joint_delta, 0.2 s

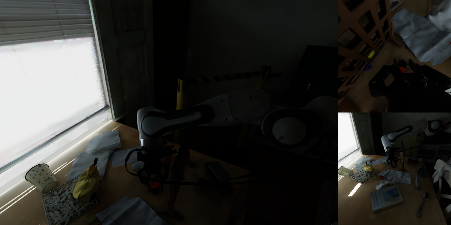R joints 6 74 27 -47 1 94 53, 609 323 25, -50 31 -81, 54 84 -2, 49. Camera 292 589 668, 58 -61 -54, -72 -70 2

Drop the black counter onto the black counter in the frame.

R512532497545495496488493
